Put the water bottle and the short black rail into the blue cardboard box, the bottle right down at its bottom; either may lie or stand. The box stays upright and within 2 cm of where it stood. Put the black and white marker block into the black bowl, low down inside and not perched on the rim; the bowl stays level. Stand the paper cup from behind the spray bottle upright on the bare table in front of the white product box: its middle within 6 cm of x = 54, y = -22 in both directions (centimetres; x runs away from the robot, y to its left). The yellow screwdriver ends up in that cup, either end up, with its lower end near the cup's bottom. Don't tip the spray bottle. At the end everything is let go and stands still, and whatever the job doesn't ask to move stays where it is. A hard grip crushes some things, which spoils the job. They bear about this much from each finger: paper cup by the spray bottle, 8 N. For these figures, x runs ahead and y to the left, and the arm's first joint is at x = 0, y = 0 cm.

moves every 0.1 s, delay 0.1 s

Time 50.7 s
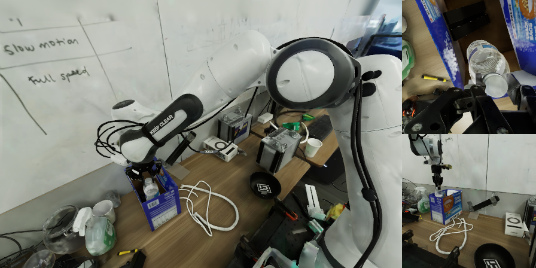C537 R441647357499600497595502531030e545528332

R502540502504501499490
R503531503504501499490
R503524503504501499490
R503521503504501499490
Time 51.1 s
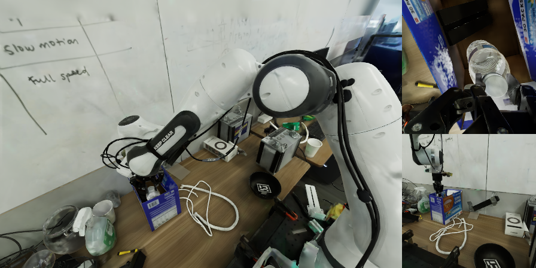C537 R441657357499600496595502530030e542532335

R503520503504501499490
R503515503504501499490
R502510503504501499490
R502505503504500498490
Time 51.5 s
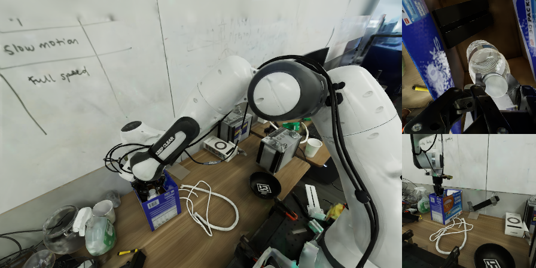C537 R441661357499600496595502530030e541534335

R502502504504500498490
R502501504504500498518
R502501504504501498518
R502501504503501499518
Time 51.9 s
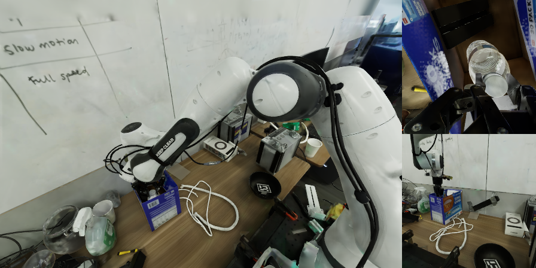C537 R441661357499600498595501530036e541534335

R502500502502500499512
R502500502
R502499501
hold
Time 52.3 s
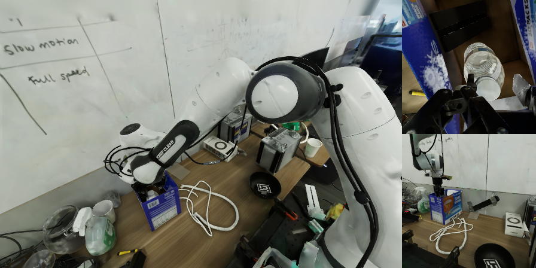C537 R441662358500600500595500530048e540534334

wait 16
R501488500
R500475500
R500454500
R500438498
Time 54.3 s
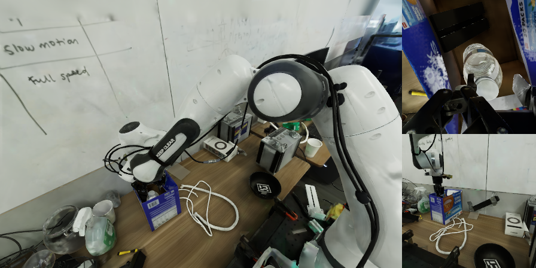C537 R441657359501600501595499530048e542531333

R491429497500499502500
R483428496500498504500
R458448496503495508492
R435468496505492512492
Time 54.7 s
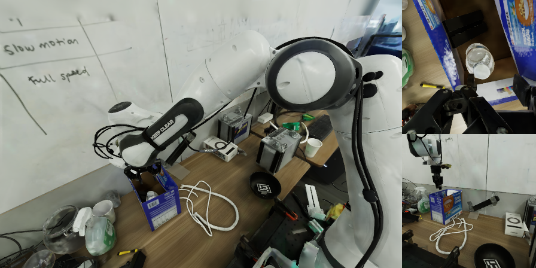C537 R438636359497600504595501530047e545525329

R416489497506490515488
R403503500508488517495
R396513504508488518490
R393517507509489518494
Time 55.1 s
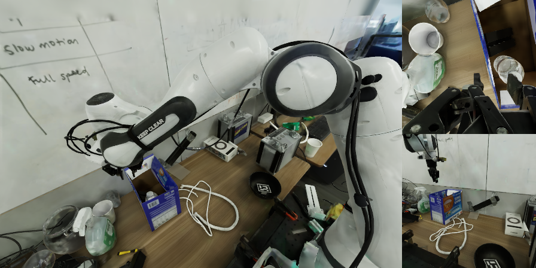C537 R413630355480597512590513542031e538532327

R400528509508490517490
R408537510507491515495
R430552510505493511500
R449563511504496508500
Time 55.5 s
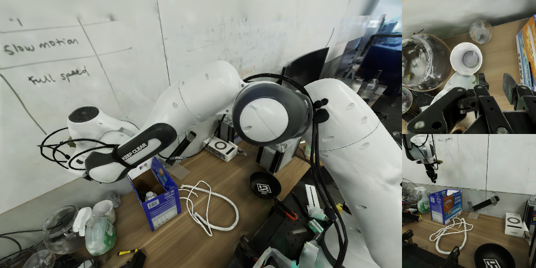C537 R392638355468593516584521549024e528547327

R466570511503497506500
R476571510502498505500
R482564509502499504500
R484556508502499504500
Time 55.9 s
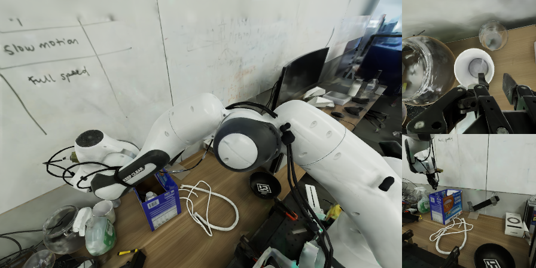C537 R389656356466593516583522551024e523559327

R485547507502499503500
R486542506502499503500
R487538505502499503500
R488535505502499503500
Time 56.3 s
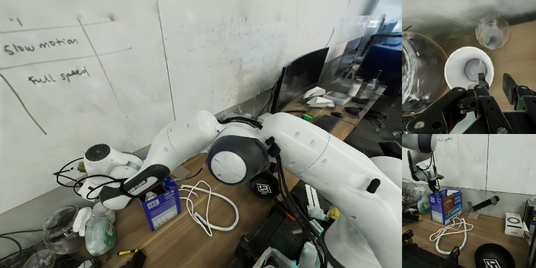C537 R388669356466593516583522551024e520569326

R489527505502499503500
R489518506502499503500
R490511506502499503500
R491507506502499503500
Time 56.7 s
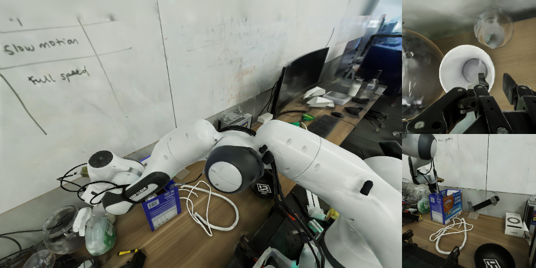C537 R387672356465592516583523550024e519574326

R492507505502499503500
R493508504502499502500
R494508504
R495506503
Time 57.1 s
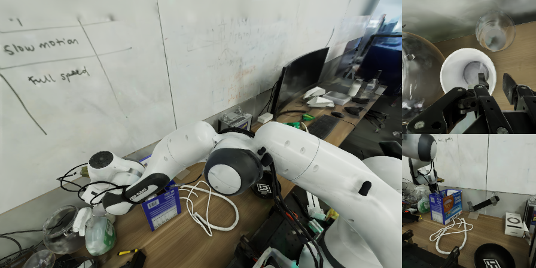C537 R386674357464592517583523551024e519576325

R496503502
R498500502
R499498501
R501497500
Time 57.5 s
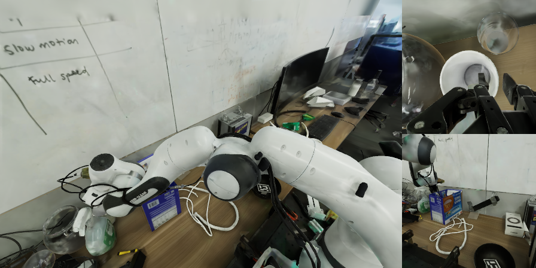C537 R385675357463591517582524552024e519579325

R501498500
R502499499
R502500499
R502500499
R502500499
R503500499
R503500499
R503506501500496500500
R503511503501493501500
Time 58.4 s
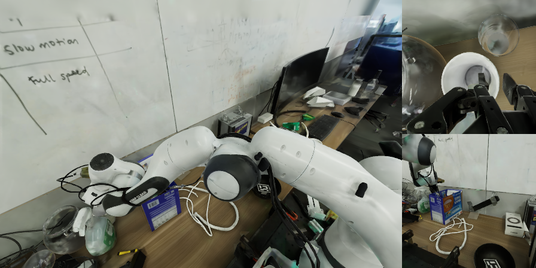C537 R385675357463591517581523553024e519579325

R502517504501490501500
R501521505501489502500
R498522503500491503500
R496521501500494503500
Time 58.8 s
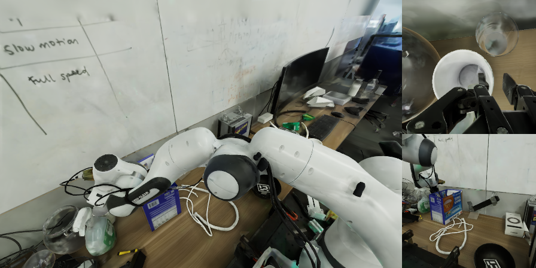C537 R386679359462591516577521560024e519581326

R493518499499497503500
R491516498499498503500
R489515498499499503500
R490515499499500503500
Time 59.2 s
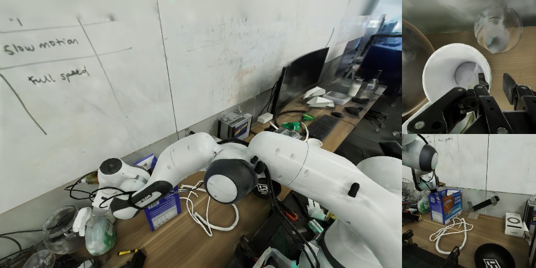C537 R386684358461591515575522563024e519586325

R491512499
R493508500
R495504501
R496501501
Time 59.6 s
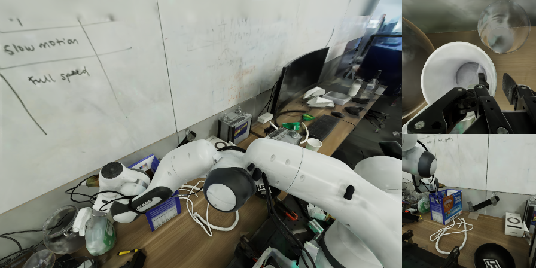C537 R385687358460590515574522563024e519591324

R497501501499501501484
R498501501499500501484
R499502500499500500486
R500502499
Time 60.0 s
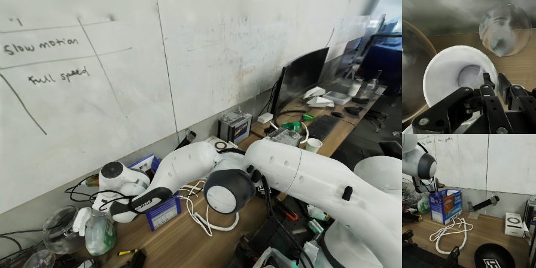C537 R384687358459590515574523563007e519592323

hold
hold
hold
hold
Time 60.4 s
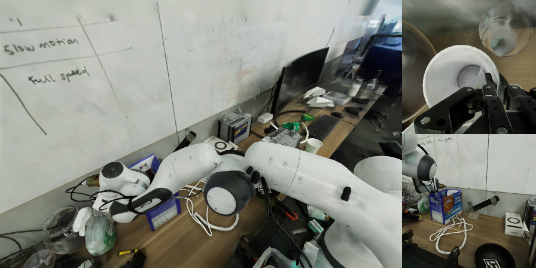C537 R384687358459590514574524563007e519593323

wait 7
R500499499498500502500
R499499499496500505500
R498499498495500507500
R497499498494500508500
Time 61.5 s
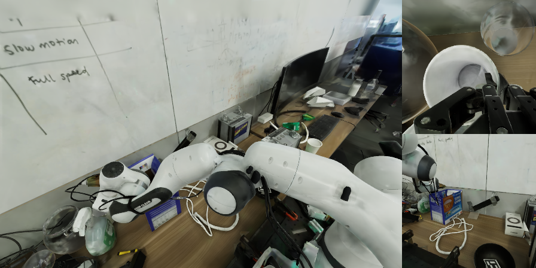C537 R383687357456589512574528561008e520593324

R498499497493500509500
R498499496493499509500
R498496495493499509500
R498494495494499508500
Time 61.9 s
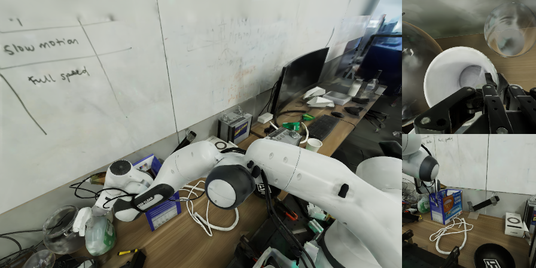C537 R382687357450586507572537559008e521593327

R498492495494499507500
R498490495495499507500
R499483496496499506500
R501477497497500504500
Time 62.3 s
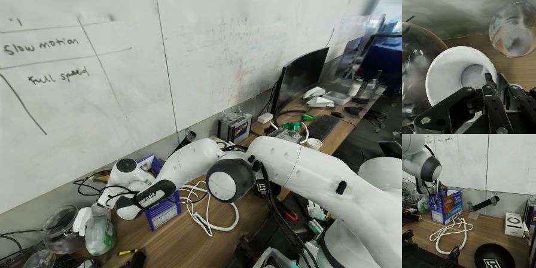C537 R381685356446584503570543558008e522591329

R504468499498500503500
R506460500
R508456500
R510455499
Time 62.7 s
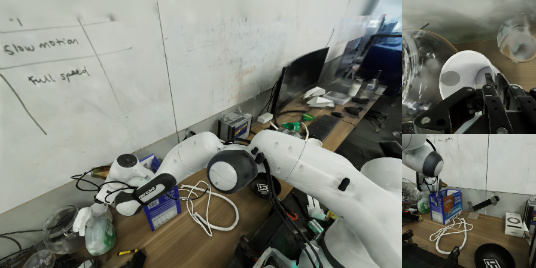C537 R380676357444583502568545558008e523585332

R511448498
R511441497
R512434496
R513431496
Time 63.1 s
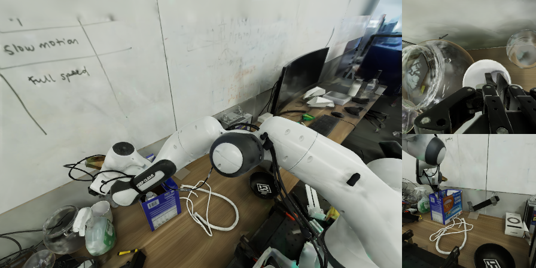C537 R379660358442581502567547558008e524572335

R515430496499501497500
R516430497499501497500e518439500
R516433497499501497500e518444498
R515436497500501497500
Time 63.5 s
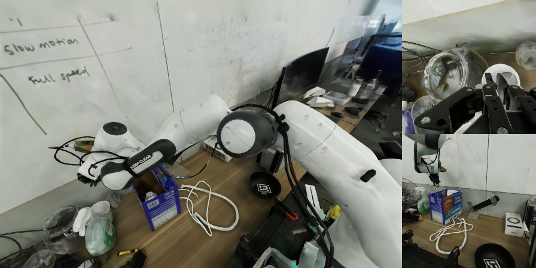C537 R379638357442581501567547557008e527559335

R515449498
R514461499
R513480500
R511493500
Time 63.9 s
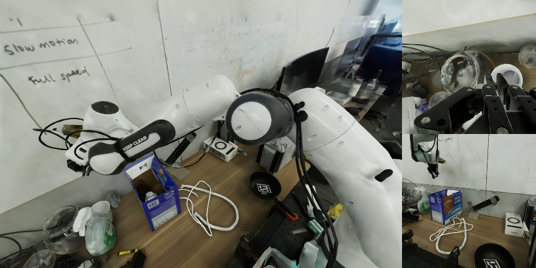C537 R380623357443582502568546558008e530550334

R510501500
R508502500
R507501501
R506499501
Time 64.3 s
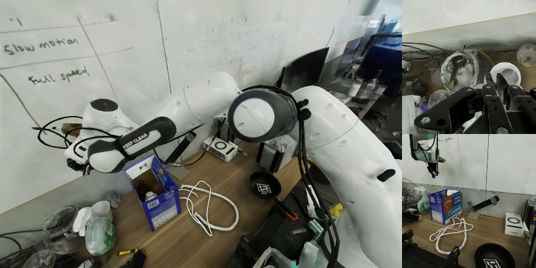C537 R381624357444583502568545558008e531548334

R506498501
R504497500
R502497500
hold
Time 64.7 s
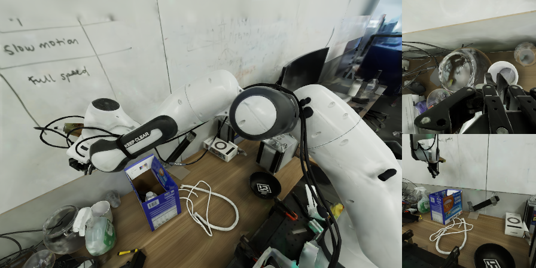C537 R383623357445583502568544558008e532547335

hold
hold
hold
hold
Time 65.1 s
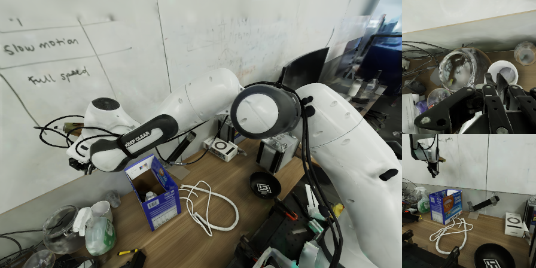C537 R383623357444583502568545558008e532547335

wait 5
R499513501501500499500
R499524502503501498500
R498544504505502497507
R497559504508502496507
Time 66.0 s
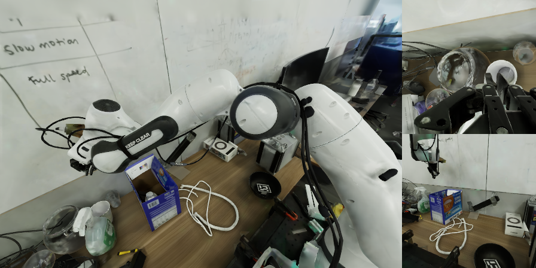C537 R384627357446584503570543557009e531549334

R495568503509502496509
R492570504510503496500
R490568505510503496508
R488565507510503496505
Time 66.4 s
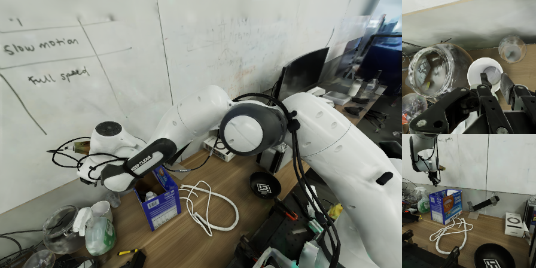C537 R385648358451587511574535558019e526556331

R487555507509502497505
R486547507508501499500
R487539506506501500500
R488535506505500501500
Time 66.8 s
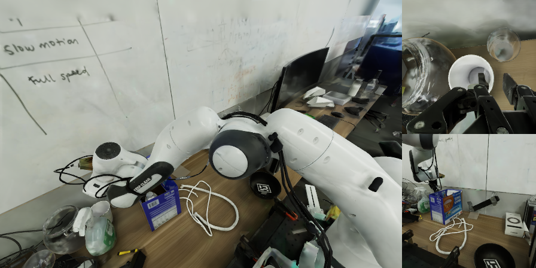C537 R385664358455588516576529558024e522567328

R489531506504500501500
R490529505504500501500
R490520504504500501500
R490512503503500501500
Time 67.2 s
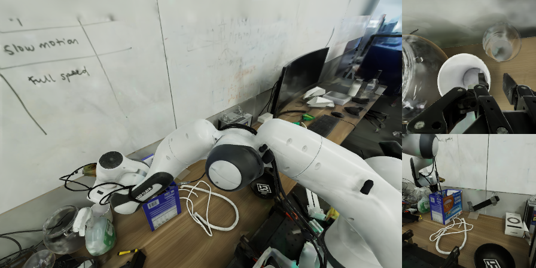C537 R385673359455588517576528558024e520574327

R491505503503499501500
R492501503503499501500
R493501503503499501500
R494501502503499501500
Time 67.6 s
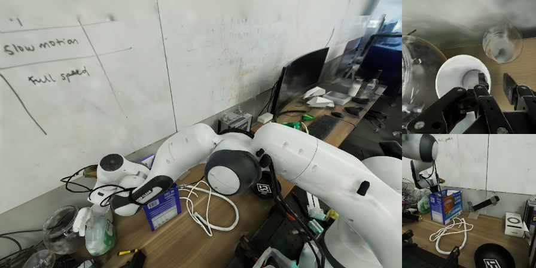C537 R383673359454587518576528558024e520577326

R495503501
R497503501
R498502501
hold
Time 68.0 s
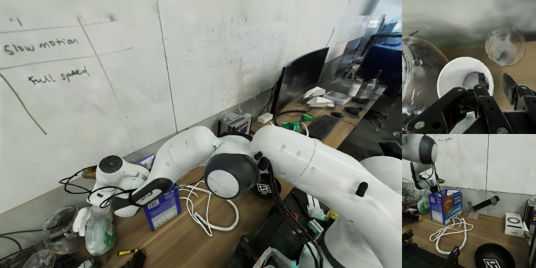C537 R382675359453586519575528560024e519579326

hold
hold
hold
hold
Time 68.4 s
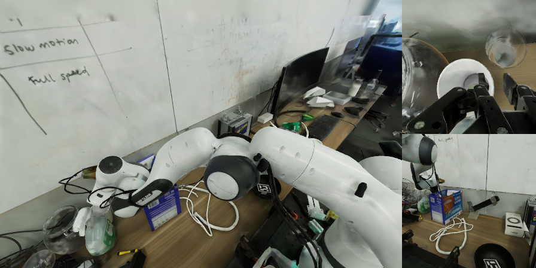C537 R382674360453586519576528559024e519579326

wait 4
R502504498497504499500
R503508497494508499500
R503512495491511499507
R503516494490513499507
R500518494492510499506
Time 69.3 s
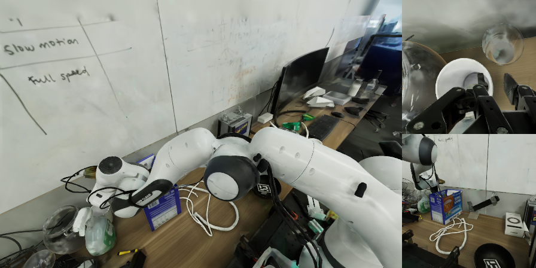C537 R383676359455588519581530551031e519580325

R497519495494506499500
R495519496496503500500
R494519497497502500500
R494518498
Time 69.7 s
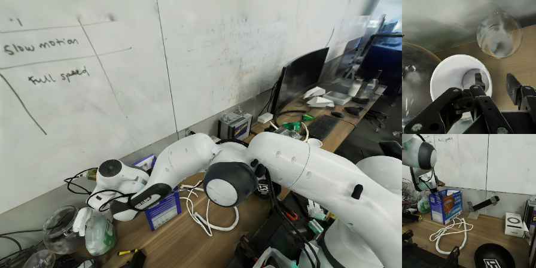C537 R383682358457589518583531546031e519586324

R495516498
R495515498
R495514498
R496510499
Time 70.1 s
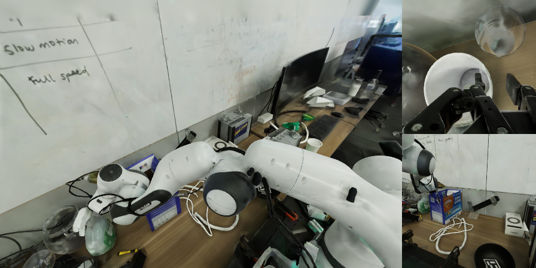C537 R382686358457589519584531544031e519592322

R496506499
R497503500
R498502500
R499501499498499500476
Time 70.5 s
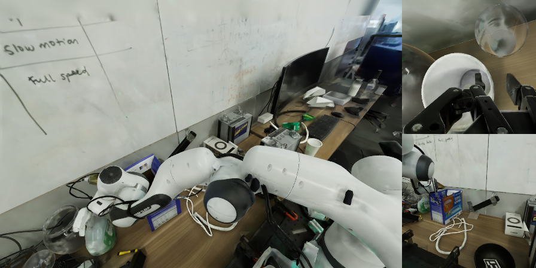C537 R382687358457588519584531544031e519595321

R499502498497498500476
R500502498498498500479
R500502498498499500488
hold
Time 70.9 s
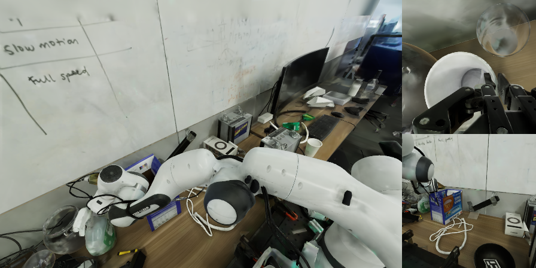C537 R381687357457589517584532544008e519596320

hold
hold
hold
hold
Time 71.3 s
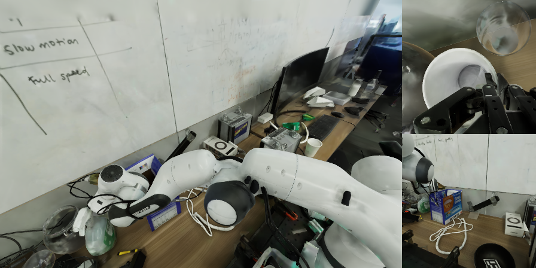C537 R381687357457589516584533544008e519597321

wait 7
R499499501499500502500
R498498502498500504500
R498496503497500506500
R498495503497499508500
R500493502497499506500
R502490501498499504500
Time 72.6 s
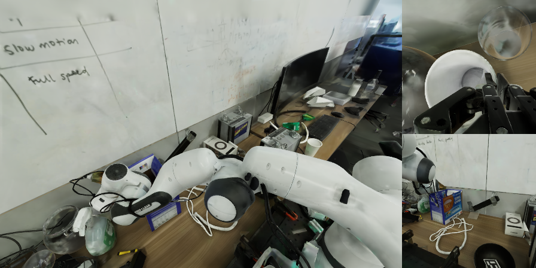C537 R380687359451586514581539543008e519596322

R503488499498499502500
R504487499
R503490498
R503492498
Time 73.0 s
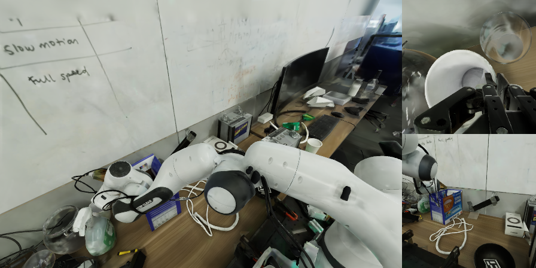C537 R380684359450585513581541542008e520593324

R503495498
R503497498
R503497498
R502497498
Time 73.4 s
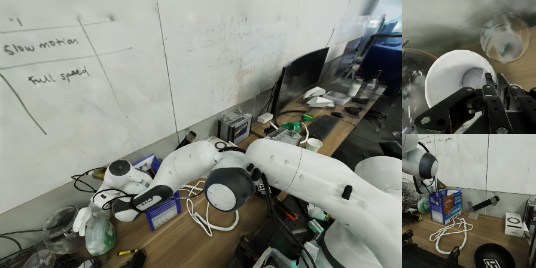C537 R380684359449585512580541543008e520591325

R502497499
R502498499
R502499500
hold
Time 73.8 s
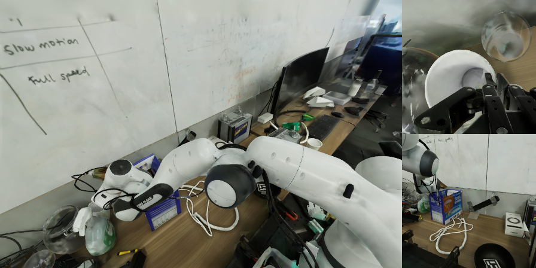C537 R381683359449585512580542543008e520589326

hold
hold
hold
hold
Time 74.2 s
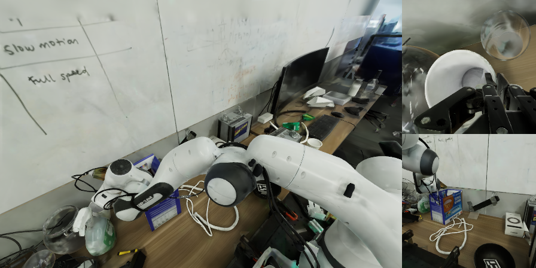C537 R381683358449585512580541543008e520588326

hold
R502492502500501502500
R504483504
R508471504499501502500
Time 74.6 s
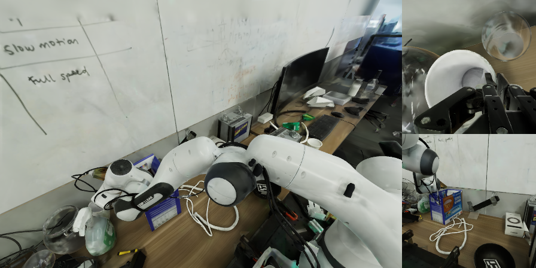C537 R381681359447584512579544543008e520585328

R512462504
R516447502
R520437499
R521428496
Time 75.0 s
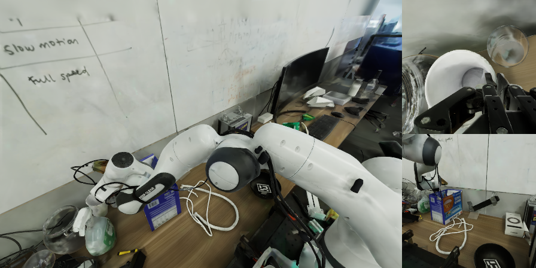C537 R382669361445583513579545542008e522574330

R522424493499501498500
R520421489498503497500
R519420486498505497500
R522421486498507496500
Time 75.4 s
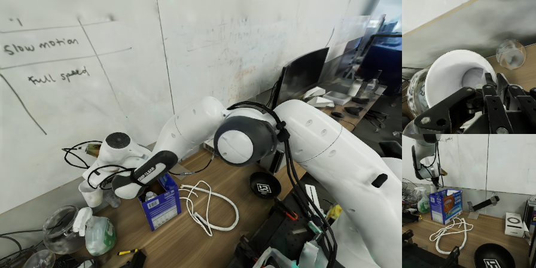C537 R385642361445582515579547539008e528552330

R524421486498509496500
R543433494498516496500
R561443502498522496500
R581466511498528495500
